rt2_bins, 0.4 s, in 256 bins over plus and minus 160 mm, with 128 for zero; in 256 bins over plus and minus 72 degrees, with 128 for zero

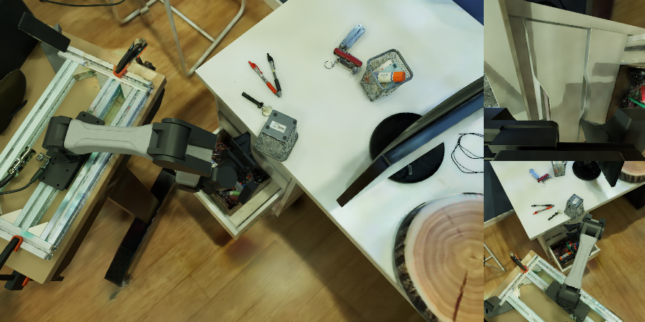R 341 262 -92, 35 86 -36, -14 -34 -93, 74. Camera 508 -100 1031, -12 26 -96, 90 43 0

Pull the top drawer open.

0 132 139 118 126 129 129 1
